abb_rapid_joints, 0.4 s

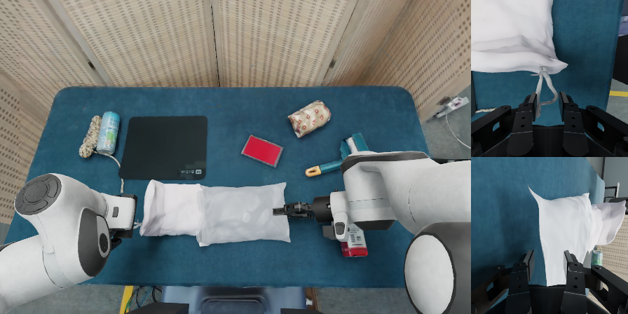R joints -5 21 -4 -147 74 116 58, 365 -131 41, -2 86 -50, -1 50 87, 36. L joints 26 -31 -21 -173 -17 142 64, 292 301 134, 0 0 -100, -100 -5 0, 27. Camera 199 -6 854, 39 2 -92, 4 -100 -1
T_ROB_R: MoveAbsJ [-5.0,20.7,-4.4,-146.7,73.6,115.6,58.5], vmax, fine, tool0;
T_ROB_R: g_MoveTo 35.8;
T_ROB_L: MoveAbsJ [25.5,-30.6,-20.5,-172.9,-17.4,142.5,63.9], vmax, fine, tool0;
T_ROB_L: g_MoveTo 26.9;

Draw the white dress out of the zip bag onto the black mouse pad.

T_ROB_R: MoveAbsJ [-5.0,20.7,-4.4,-146.7,73.6,115.6,58.2], vmax, fine, tool0;
T_ROB_R: g_MoveTo 0.1;
T_ROB_L: MoveAbsJ [29.4,-22.1,-16.0,-156.2,-8.4,134.7,82.1], vmax, fine, tool0;
T_ROB_L: g_MoveTo 0.1;
